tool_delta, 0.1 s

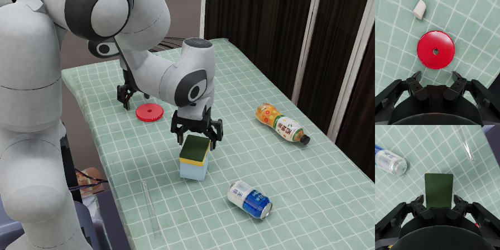R 27 810 903, 0 100 0, -97 0 26, 85. L -178 880 1206, 0 100 1, -69 1 -72, 85. Camera 901, 0 63 77, 100 0 0

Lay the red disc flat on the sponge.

R509493464500500499501 L514498512499500500501
